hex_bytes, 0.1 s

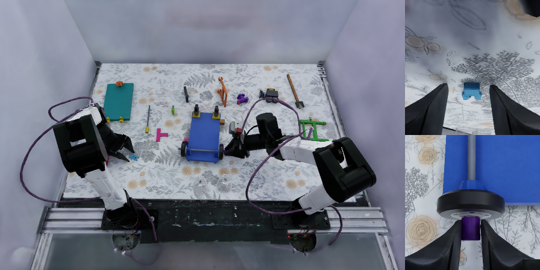R 87 871 437, -91 40 8, 9 2 100, 17. L -312 924 446, 19 98 -9, 39 1 92, 38. Camera 937, -1 86 50, 100 1 0

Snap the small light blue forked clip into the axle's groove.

800800800800800800FFF7FC7FC800800800800964
